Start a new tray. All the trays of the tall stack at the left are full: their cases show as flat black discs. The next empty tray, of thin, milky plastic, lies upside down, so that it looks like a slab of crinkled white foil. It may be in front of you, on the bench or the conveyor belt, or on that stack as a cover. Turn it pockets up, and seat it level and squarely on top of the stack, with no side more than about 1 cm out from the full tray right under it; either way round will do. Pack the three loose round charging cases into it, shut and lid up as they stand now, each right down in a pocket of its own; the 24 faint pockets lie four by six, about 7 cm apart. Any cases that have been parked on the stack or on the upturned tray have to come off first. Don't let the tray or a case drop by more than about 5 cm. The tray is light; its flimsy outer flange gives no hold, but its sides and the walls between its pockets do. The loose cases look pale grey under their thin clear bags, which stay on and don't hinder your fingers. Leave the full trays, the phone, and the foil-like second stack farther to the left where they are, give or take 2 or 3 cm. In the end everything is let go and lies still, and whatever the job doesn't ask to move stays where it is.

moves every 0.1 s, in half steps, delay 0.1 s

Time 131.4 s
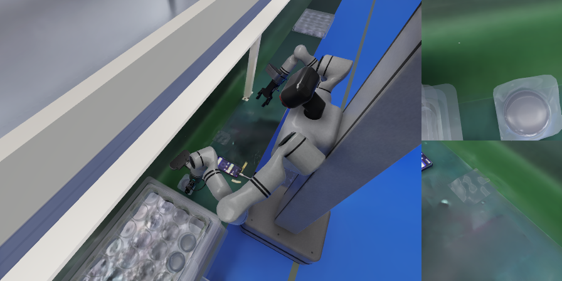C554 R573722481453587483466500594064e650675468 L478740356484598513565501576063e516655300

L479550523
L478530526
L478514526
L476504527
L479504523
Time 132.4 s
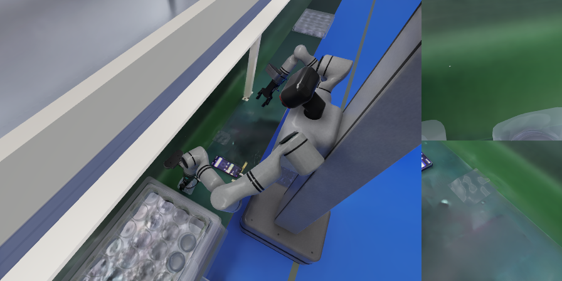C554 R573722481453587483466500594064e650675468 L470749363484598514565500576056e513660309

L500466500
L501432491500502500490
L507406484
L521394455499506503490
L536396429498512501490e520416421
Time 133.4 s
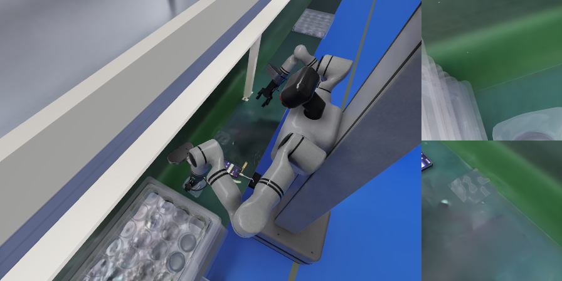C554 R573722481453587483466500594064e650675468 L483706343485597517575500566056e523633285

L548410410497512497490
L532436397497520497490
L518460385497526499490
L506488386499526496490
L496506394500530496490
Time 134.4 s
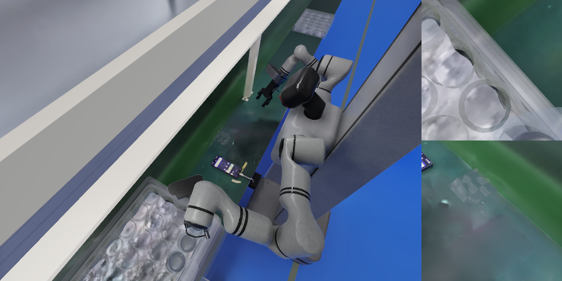C554 R573722481453587483466500594064e650675468 L489690302493598519594501534056e543626274

hold
L499510503
L499520503
L498526501
L496526501
L497514503500500500514
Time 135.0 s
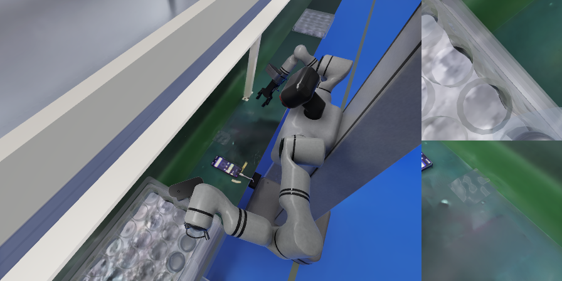C554 R573722481453587483466500594064e650675468 L488694303493598519594500534056e543628274

L499504503500500500509
L499500503500500500507
hold
hold
hold
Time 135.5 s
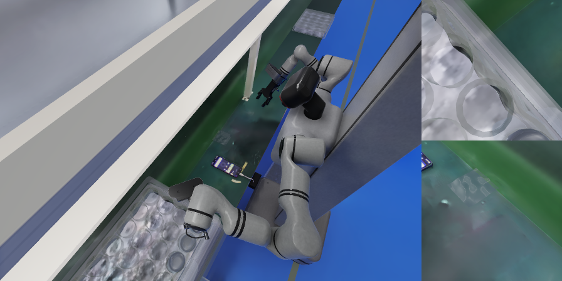C554 R573722481453587483466500594064e650675468 L488695303493598519594500534063e543628274

L500486500
L500474500
L502452510500502500500
L507440519500504500500
L521452556501514502500
L535472592500520500500
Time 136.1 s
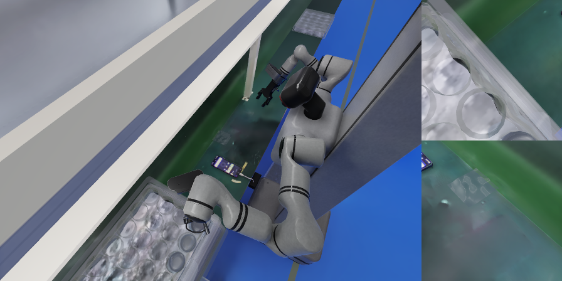C554 R573722481453587483466500594064e650675468 L490686307493598520595500532063e541624275

L536482593500522500500
L530484580500520500500
L522490556500512500500e474500510
L513492538500508500500e480504508
L505496517
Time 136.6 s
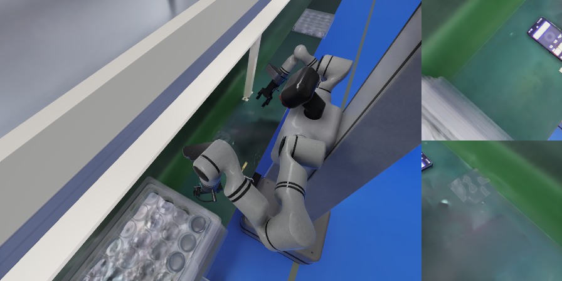C554 R573722481453587483466500594064e650675468 L497682326496598520598500518063e536621277

L502498506
hold
hold
hold
hold
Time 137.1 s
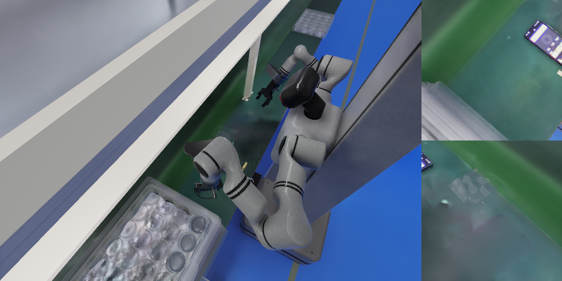C554 R573722481453587483466500594064e650675468 L497682327497598520599500517063e535621278

hold
hold
hold
hold
hold
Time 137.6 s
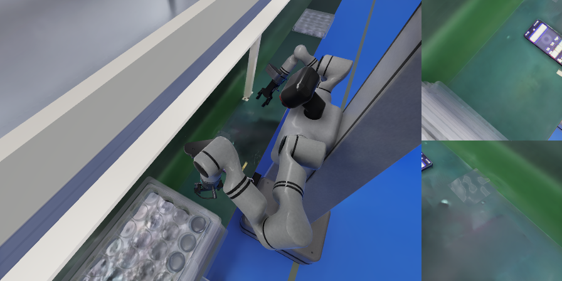C554 R573722481453587483466500594064e650675468 L498681327497598520599500517063e535621278

hold
hold
hold
hold
hold
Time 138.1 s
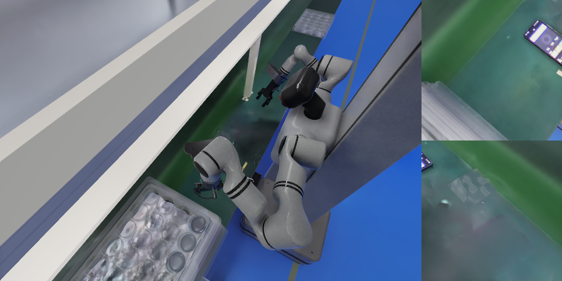C554 R573722481453587483466500594064e650675468 L498681327497598520599500517063e535621278

done
